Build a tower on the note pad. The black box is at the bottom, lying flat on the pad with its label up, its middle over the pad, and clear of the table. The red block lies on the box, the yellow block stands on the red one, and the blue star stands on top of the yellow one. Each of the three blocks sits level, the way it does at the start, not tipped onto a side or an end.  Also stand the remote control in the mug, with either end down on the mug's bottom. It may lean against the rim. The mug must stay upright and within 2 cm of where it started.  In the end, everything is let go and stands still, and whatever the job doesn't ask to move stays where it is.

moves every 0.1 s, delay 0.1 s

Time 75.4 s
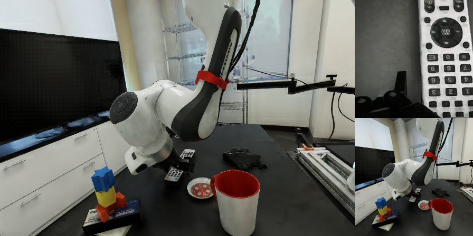C516 R491585379521581554593500462076e557443350

R500501500500500500460
R500501500500500500460
R500500500500500500460
R500500500500500500460
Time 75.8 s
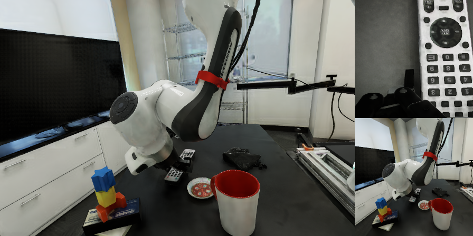C516 R491585379522581554593500462057e557443350

R499500500500500500460
R499500499500500500460
R499491500500500500460
R500482500499500500460
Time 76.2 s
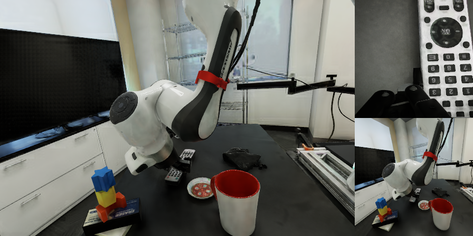C516 R491585379522581554593500462049e557443350

R503460493493498501490
R509440485486496501490
R518424472477494502490
R527414463471491504490
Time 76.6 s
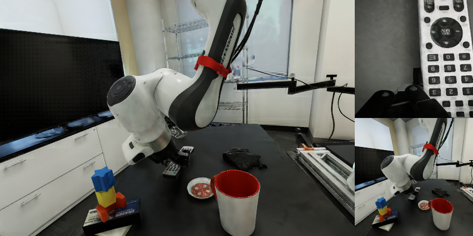C516 R490577376520586548593499464049e563437348

R535413455467489505490
R541416450466488506490
R545422445466487507490
R545428442465487508490
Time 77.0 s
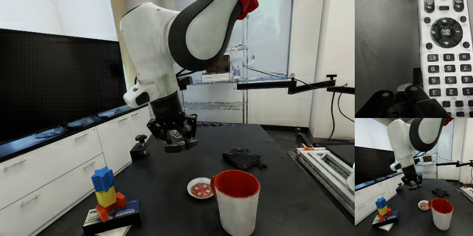C516 R496553362513598516596492473049e587423341

R546433439464486507490
R546435436463486507490
R545438433461485507490
R543440429460485508490
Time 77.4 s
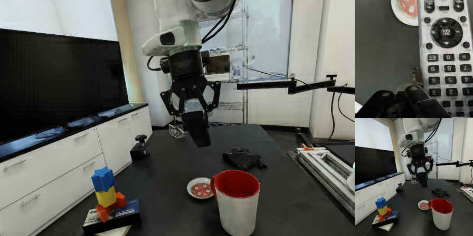C516 R509533344505598480599492486049e609418329

R540451431462486508490
R536460434465487507490
R527479449473490506490
R518494463480492505490
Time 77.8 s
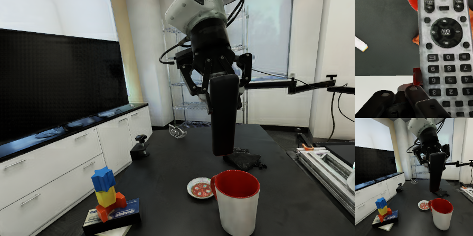C516 R520520326503585447600496499049e622418325

R510499477487494503490
R504498485491496502490
R500494490494497501490
R498492492495497501490
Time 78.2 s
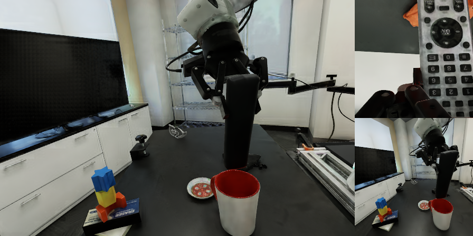C516 R524521320503579439600499503049e625418325

R497492492495497501490
R497492492495497501490
R497492494496498501490
R496494497
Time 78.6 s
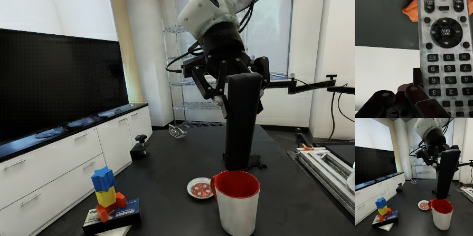C516 R524521319503577437600500505049e625418325

R496496499
R497498500
hold
hold
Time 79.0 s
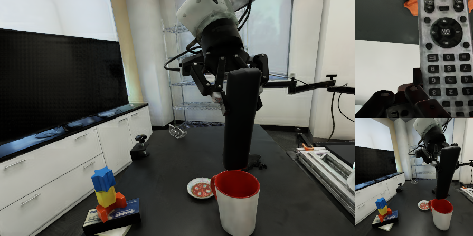C516 R523519318503576436600500506049e624418325

hold
hold
hold
hold
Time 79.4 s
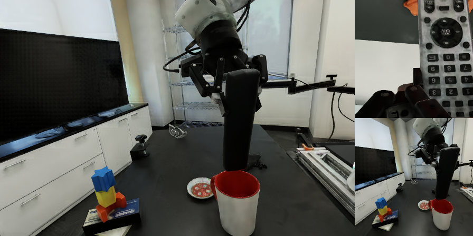C516 R523519318504576435600500506049e623418326

hold
R501505500
R501510500
R501523500
R501535501
R500547501
R500554500
R500557499
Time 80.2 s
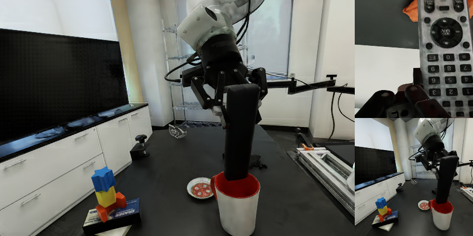C516 R523527318504575434600500506049e619417328

R500558499
R499553499
R500549499
R500539499
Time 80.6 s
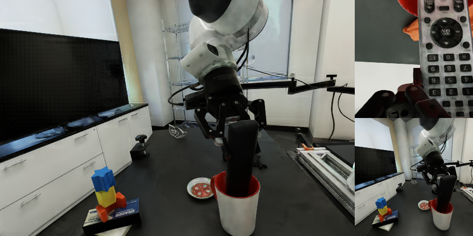C516 R523541318504575434600500506049e610417332

R500531499
R500523499
R500519499503500502490
R500513499503500502490
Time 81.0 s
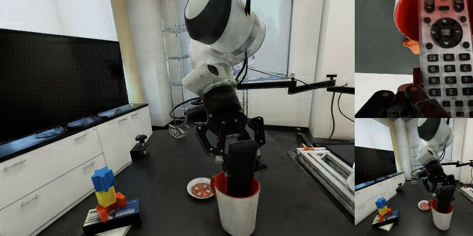C516 R523549318504575434600499506049e603418335

R501510499503500502490
R501507499503500501490
R501506499503500501490
R501506499503500501490
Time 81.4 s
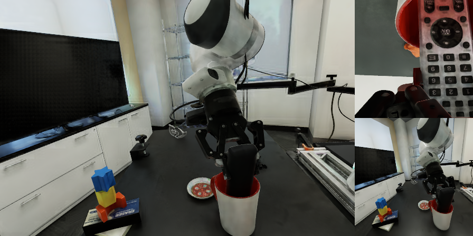C516 R523551318504575433600499506049e602418335

R501506499503500501490
R502505499
R503504499
R503503500
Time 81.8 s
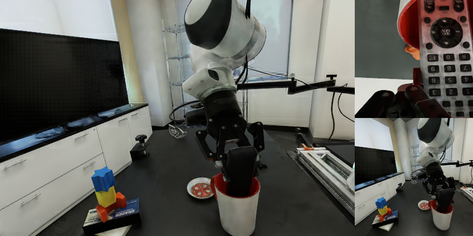C516 R523552318504576435600500506049e602418335

R503503500
R503502500
R502502501
R502502501
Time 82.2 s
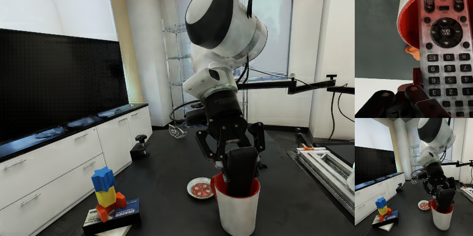C516 R523552318503576435600501506049e602418335

R502502501
R502502501
R502502501
R502502501
R502502501
R502502501500500500528
R502501501500500500528
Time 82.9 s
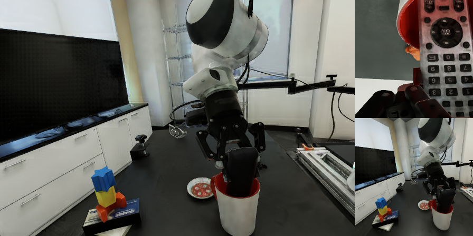C516 R523552318503576435600501506049e602418335

R502501501500500500528
R500498500500499500521
R496487506499499500511
R494480512
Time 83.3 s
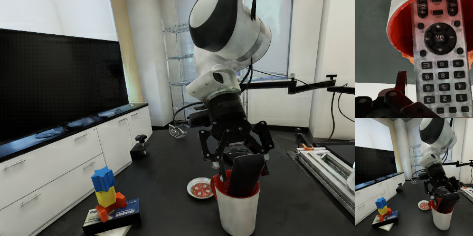C516 R525554318504577436600500505076e603418335

R494463519
R496448524
R497433521
R499424516
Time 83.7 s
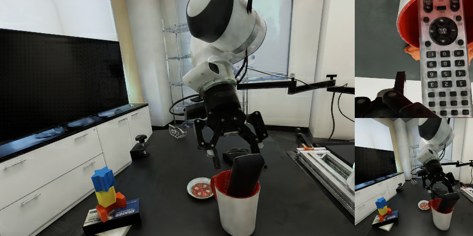C516 R523547322503577436600501507077e606418334

R502433510
R504445506
R506465504
R506479504500501497500
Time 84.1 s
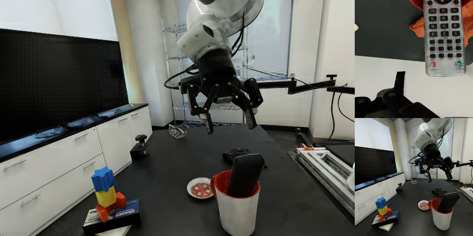C516 R522530324502577436600503506077e616417330

R505488505500501497500
R505492505499500496500
R505493505499500496500
R505492505499500496500
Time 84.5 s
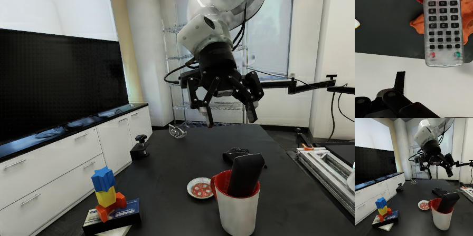C516 R522528324502577436600503506077e618417329

R503492505
R501493504
R499496502
hold
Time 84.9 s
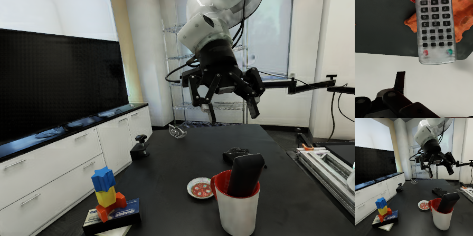C516 R523526326504576435600500506077e618417329

hold
hold
hold
hold
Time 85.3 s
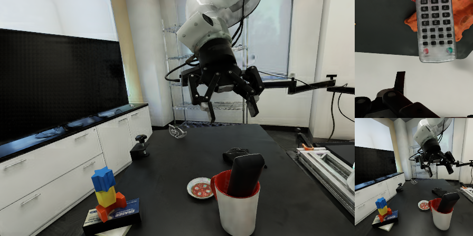C516 R523526326504576435600500506077e618417329

hold
hold
hold
hold
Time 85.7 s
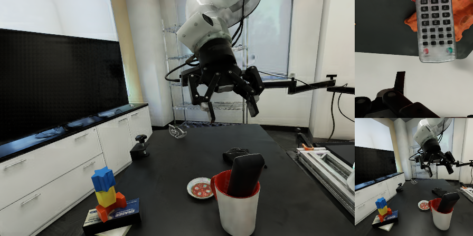C516 R523526326504576435600500506077e618417330

hold
hold
hold
hold
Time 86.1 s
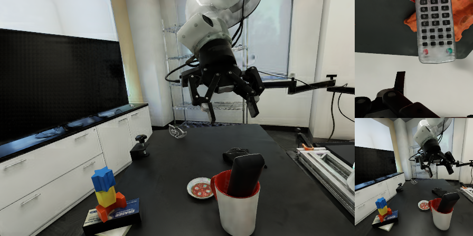C516 R523526326504576435600500506077e618417330

hold
hold
hold
hold
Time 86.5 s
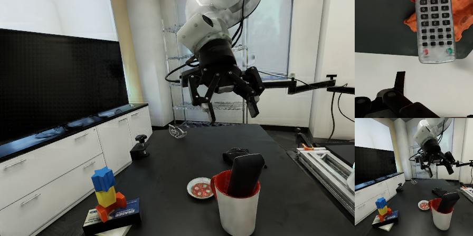C516 R523526326504576435600500506077e618417330

done
